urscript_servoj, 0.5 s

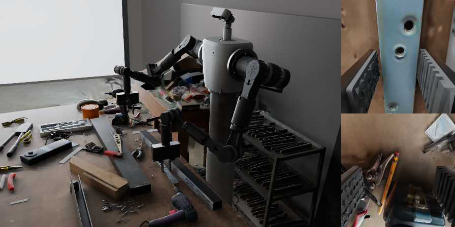R joints -58 51 68 -102 49 115 -63, 476 -429 116, -1 -1 -100, 100 -1 -1, 56. L joints -108 -86 146 -103 -17 110 30, 434 210 21, 0 1 -100, -100 -1 0, 30. Camera 944 1678 893, -32 -88 -34, -94 34 0
servoj([-1.0144, 0.8883, 1.1880, -1.7743, 0.8582, 2.0120, -1.0952]) # right
rq_move(75) # right
servoj([-1.8824, -1.5054, 2.5396, -1.7981, -0.3037, 1.9179, 0.5152]) # left
rq_move(159) # left

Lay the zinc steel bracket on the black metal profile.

rq_move(74) # right
servoj([-1.8970, -1.5465, 2.5089, -1.8390, -0.2963, 2.0038, 0.5046]) # left
rq_move(255) # left
